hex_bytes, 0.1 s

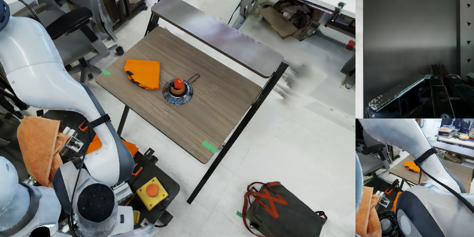R -236 789 -14, -25 95 -19, -78 -8 62, 6. Camera 850, 1 89 45, 100 -1 0

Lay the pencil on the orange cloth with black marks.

8A280083E7F4857807FFF
